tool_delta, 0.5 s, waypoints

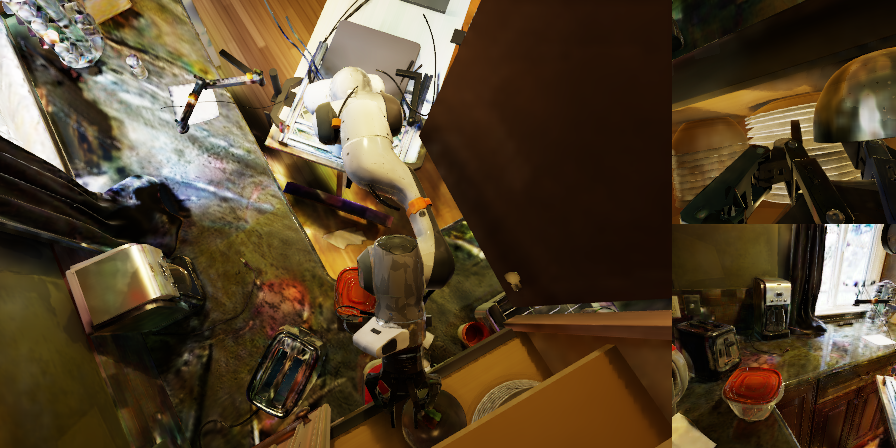R 127 808 -185, 8 42 -90, 99 -16 1, 35. Camera 1396, 0 97 23, 100 0 0

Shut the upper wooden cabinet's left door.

R493501408500501500499
